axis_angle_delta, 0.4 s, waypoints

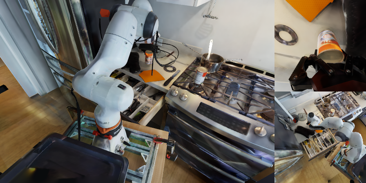R 795 1 113, 33 0 -94, 0 100 0, 75. Camera -344 -251 706, 71 23 -67, 31 -95 0

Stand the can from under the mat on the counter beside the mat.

position: 1.5 0.0 -3.2; rotation: -0.13 -0.98 -0.16 0.6; gripper: 3.4
